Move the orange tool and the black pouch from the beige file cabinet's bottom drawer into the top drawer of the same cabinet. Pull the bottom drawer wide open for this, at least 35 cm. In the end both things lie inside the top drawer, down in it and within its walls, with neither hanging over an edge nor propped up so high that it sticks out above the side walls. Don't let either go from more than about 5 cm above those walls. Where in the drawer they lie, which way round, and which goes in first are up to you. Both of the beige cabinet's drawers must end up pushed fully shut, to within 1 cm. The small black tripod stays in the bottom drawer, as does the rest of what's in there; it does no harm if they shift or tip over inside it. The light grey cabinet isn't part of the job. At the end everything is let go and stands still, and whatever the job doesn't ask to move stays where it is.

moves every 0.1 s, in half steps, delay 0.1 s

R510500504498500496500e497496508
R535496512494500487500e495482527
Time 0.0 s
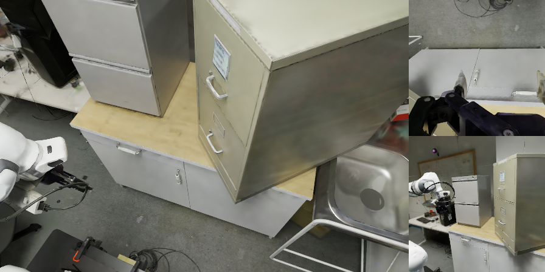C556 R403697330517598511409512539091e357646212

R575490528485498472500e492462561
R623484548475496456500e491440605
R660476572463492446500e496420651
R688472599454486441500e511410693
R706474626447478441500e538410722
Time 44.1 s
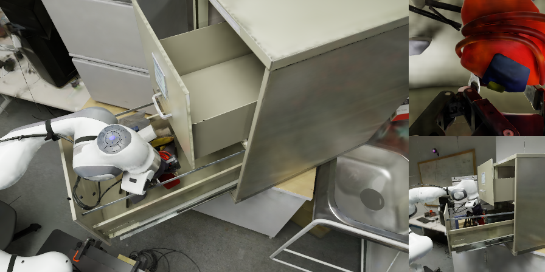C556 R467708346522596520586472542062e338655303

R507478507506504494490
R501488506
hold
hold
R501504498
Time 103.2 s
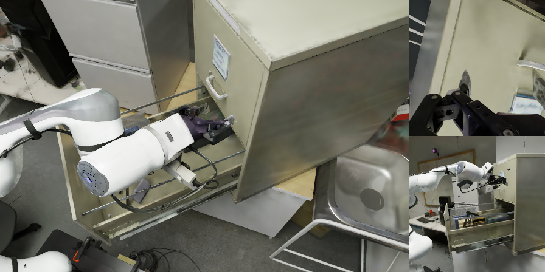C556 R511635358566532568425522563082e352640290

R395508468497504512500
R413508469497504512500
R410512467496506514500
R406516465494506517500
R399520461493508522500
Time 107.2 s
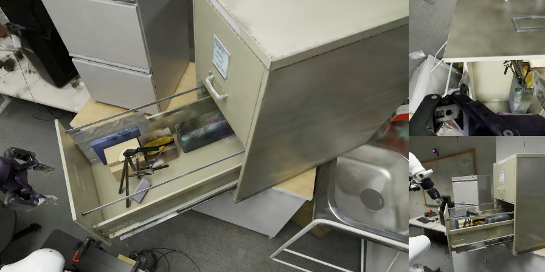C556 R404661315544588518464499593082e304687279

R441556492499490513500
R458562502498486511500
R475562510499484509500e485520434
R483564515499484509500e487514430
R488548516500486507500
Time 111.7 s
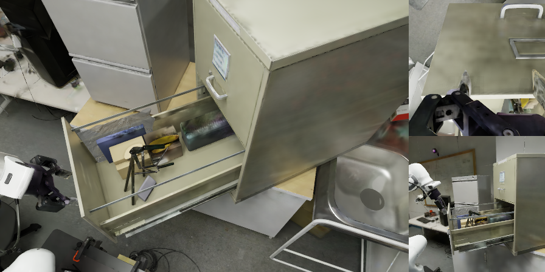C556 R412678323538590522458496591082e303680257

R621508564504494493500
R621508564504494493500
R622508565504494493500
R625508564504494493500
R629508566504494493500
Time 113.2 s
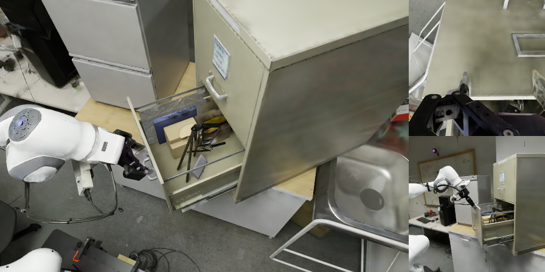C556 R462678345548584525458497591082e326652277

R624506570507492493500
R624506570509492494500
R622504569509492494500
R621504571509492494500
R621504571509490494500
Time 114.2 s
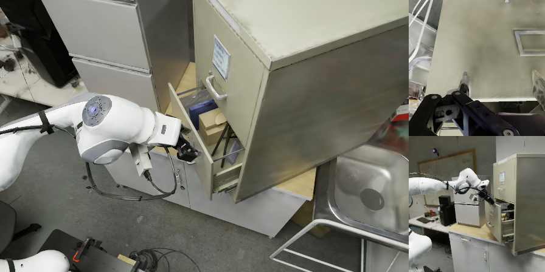C556 R497679360555579529457497590082e354639289

R609500571509492494500
R595498567508492495500
R582496561509492496500
R568494557509492496500
R557494552509494496500
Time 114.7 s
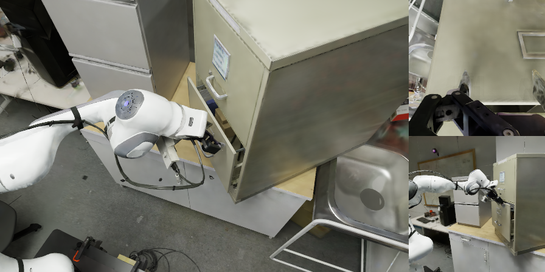C556 R513680367556577530456497590082e369636291

R537494542509494496500
R529494540507494497500
R524494536507494497500
R524494536505496496500
R521496534505496496500
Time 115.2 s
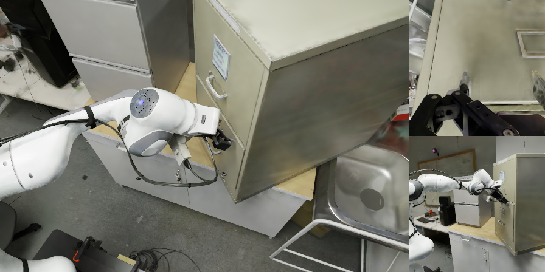C556 R519679370556576532455496589082e376635291

R519496533505496496500
R518496535506494494500
R523494535504494493500
R524494536505492492500
R524494536505490492500
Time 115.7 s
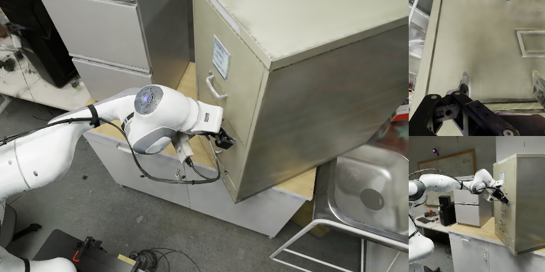C556 R520680370555578530458495590082e379635292

R524494536506490490500
R500500500500500500500
hold
R489500498
R487502501
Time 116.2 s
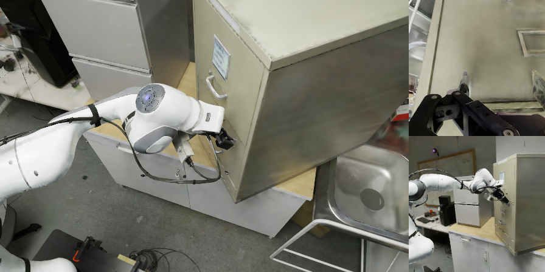C556 R520679369555578530458495591082e379635292

R486504503
R484510507
R484512511
R483514513
R483516513
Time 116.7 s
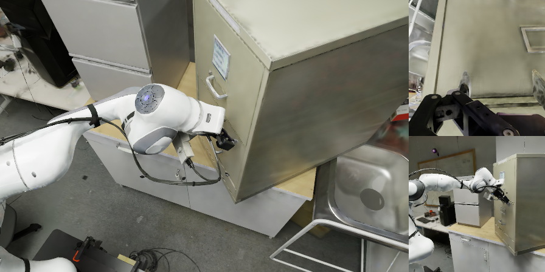C556 R520678368556578530459495591082e379635292

R484514511
R489512507
R495506504
hold
hold
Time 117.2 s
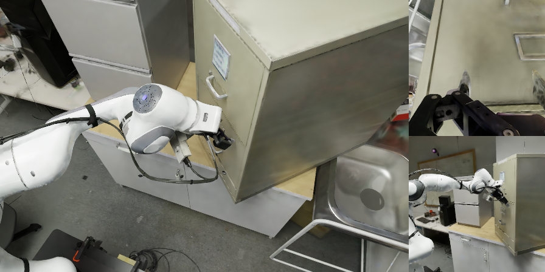C556 R518680370555578530458495590082e377635291

hold
R475494487
R447490476
R421488467
R433492475
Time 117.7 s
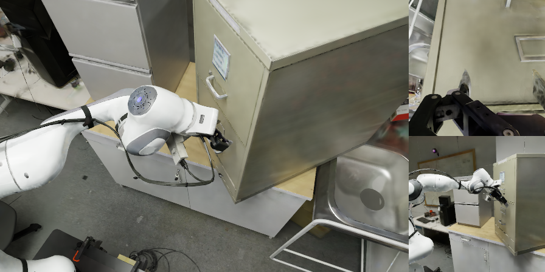C556 R514678367556577531458494591082e372635290

R418476465
R404462454
R385444442
R373434439
R404458454
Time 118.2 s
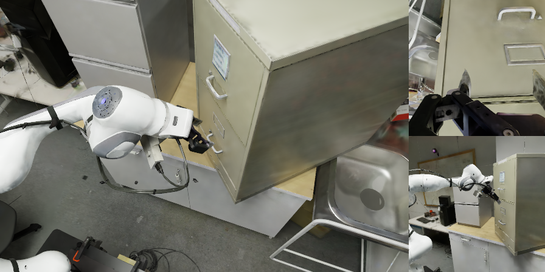C556 R498667360556577531458494591082e357637287

R440488472
R473516486495498504500
R494530491496498507500
R499530494497498508500
R501524498497496508500
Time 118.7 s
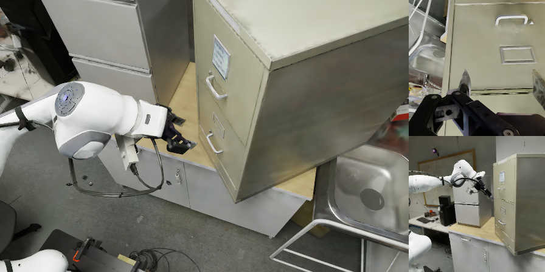C556 R490664356558576530459495591082e347640286

R500518500499496506500
R501510503
R502504504
R502500504
R502498504
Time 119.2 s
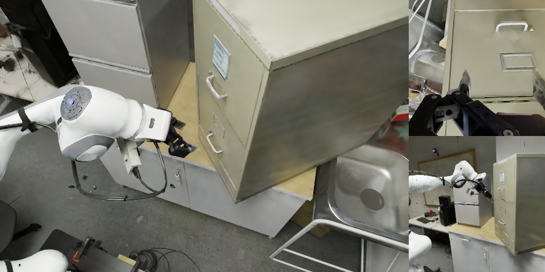C556 R490666356555578531458494590082e347640286

R501496506
R501496506
R501496506
R501496506
R501498503
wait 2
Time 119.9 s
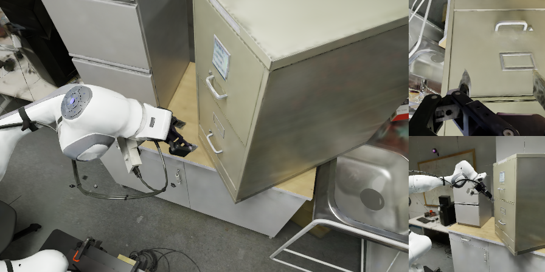C556 R490666356555578531457495590082e348640286

hold
hold
hold
hold
hold
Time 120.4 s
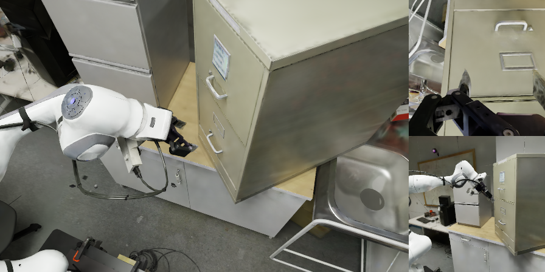C556 R490666356555578531457494590082e348639286

hold
hold
hold
hold
hold
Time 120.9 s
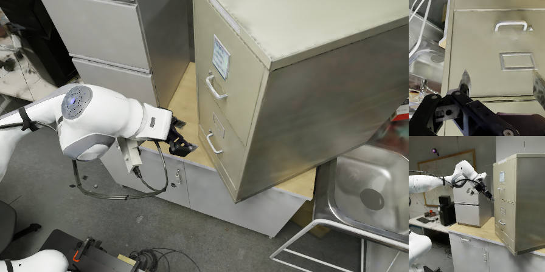C556 R490666356555578531457494590082e348639286

hold
hold
hold
hold
hold
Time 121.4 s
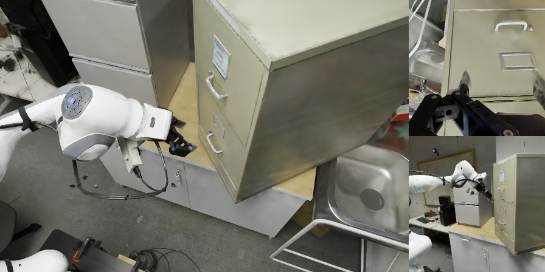C556 R490666356555578531457494590082e348639286

done
